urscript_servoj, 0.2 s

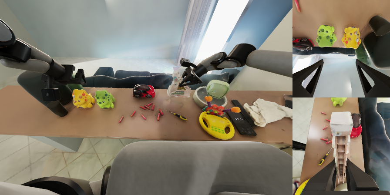R joints -58 71 -53 -114 35 19 -61, 473 -135 168, 2 62 -78, 100 -2 1, 18. L joints -93 91 -81 -105 -75 -54 -10, 408 387 228, 46 2 -89, -3 100 1, 90. Torso joints 709. Base. Camera 64 61 491, 69 -1 -73, 0 -100 0
servoj([-1.0186, 1.2345, -0.9308, -1.9937, 0.6037, 0.3377, -1.0665]) # right
rq_move(204) # right
servoj([-1.6146, 1.5905, -1.4221, -1.8386, -1.3107, -0.9357, -0.1750]) # left
rq_move(1) # left
set_torso([0.709])
set_base([0.000, 0.000, 0.0000])

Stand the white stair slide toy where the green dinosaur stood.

servoj([-0.9856, 1.1850, -0.9501, -1.9877, 0.5719, 0.3302, -1.0434]) # right
rq_move(255) # right
rq_move(0) # left
set_base([0.000, 0.000, 0.0003])
